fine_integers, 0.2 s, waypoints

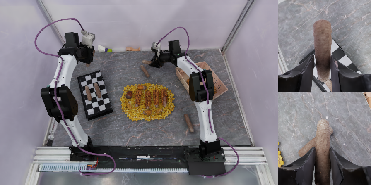R 556 -35 95, 24 89 -39, 97 -25 4, 25. L 505 325 207, 69 -15 -70, -33 -94 -12, 25. Camera -153 0 959, 49 4 -87, 1 -100 -4
55574,-3485,9482,-17046,-13666,-11743,2542,50508,32541,20679,28301,-5615,12044,2471

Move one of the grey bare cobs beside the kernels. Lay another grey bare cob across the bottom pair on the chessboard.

54178,486,10041,-16361,-14043,-11793,895,46452,32315,19165,27492,-8558,11427,765
